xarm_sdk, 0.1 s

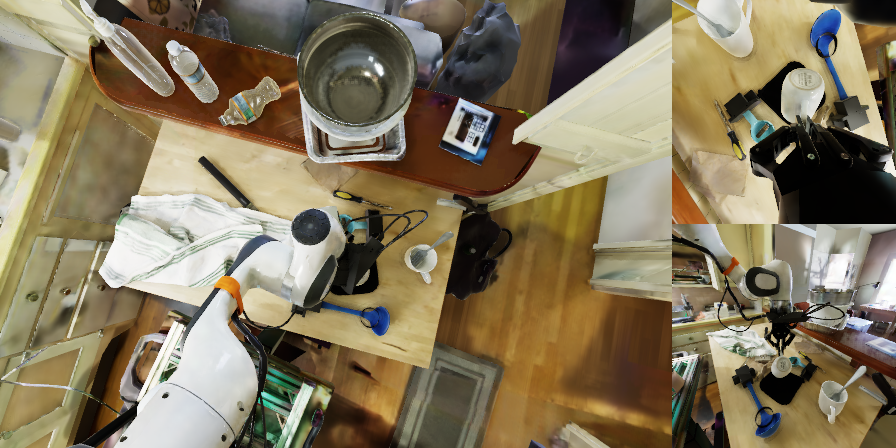R 494 -145 139, -6 -20 -98, -98 22 2, 12. Camera 486 -137 989, 10 5 -99, 42 -91 0
arm.set_servo_cartesian([493.6, -145.2, 139.4, 178.9, -12.3, -102.5])
arm.set_gripper_position(115)

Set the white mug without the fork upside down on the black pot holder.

arm.set_servo_cartesian([491.4, -145.3, 131.0, 179.9, -32.1, -104.5])
arm.set_gripper_position(2)
